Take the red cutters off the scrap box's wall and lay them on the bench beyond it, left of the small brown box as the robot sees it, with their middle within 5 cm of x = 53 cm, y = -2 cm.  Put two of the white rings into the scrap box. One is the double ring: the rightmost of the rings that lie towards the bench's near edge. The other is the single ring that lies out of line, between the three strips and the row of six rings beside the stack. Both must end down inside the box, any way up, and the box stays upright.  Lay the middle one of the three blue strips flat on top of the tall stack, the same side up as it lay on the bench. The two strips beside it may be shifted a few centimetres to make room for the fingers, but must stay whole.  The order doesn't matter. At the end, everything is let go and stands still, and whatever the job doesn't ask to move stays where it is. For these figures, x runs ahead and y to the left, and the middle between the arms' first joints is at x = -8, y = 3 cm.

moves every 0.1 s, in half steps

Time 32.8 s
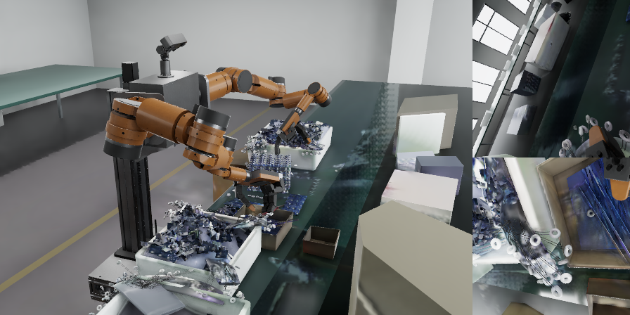C520 R526694646499594467402492482039e476602555 L590681800572564473441537428151e563633863

R471436577517470494500
R469436578517472494500e499486498
R469436578519472493500
R465438579517470494500
R467438578517472494500
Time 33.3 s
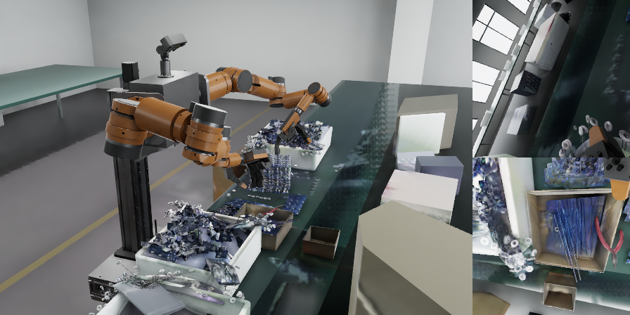C520 R517677668511598485411503455039e476600554 L590681800572564473441537428151e563633863

R472450564515478494492
R479464546511484496492
R489482523506492498500
R498496505
hold
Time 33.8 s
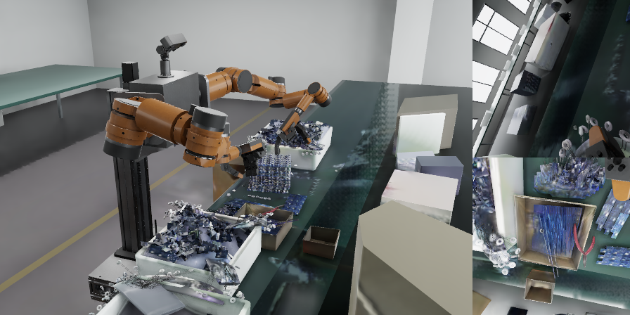C520 R514671676515599493416509447030e476604556 L590681800572564473441537428151e563633863

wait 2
R503506508e505504509
R506524528e513524525
R504550552499496498500e520554548
R499572577e522580571
R490586600499498498500e516598590
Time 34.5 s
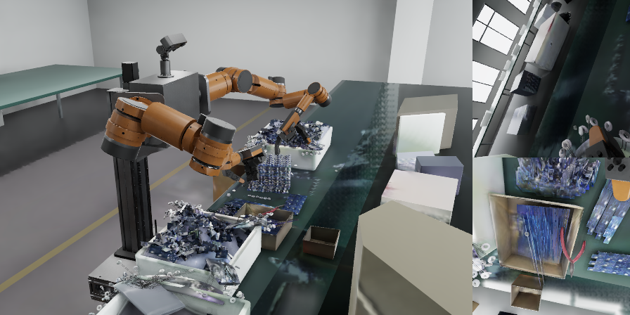C520 R515683689517598492417510445030e479616568 L590681800572564473441537428151e563633863

R473594617e502612604
R455596626e484616613
R440592627e466610615
R430580622e452598612
R428564610502502506500e444582602
